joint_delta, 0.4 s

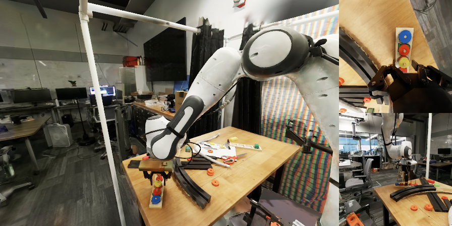R joints 6 30 10 -118 -10 147 69, 572 164 30, 0 0 -100, 71 70 0, 58. Camera 128 480 524, 72 -65 -24, -68 -73 -3

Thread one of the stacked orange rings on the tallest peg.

R484426514480521448479501
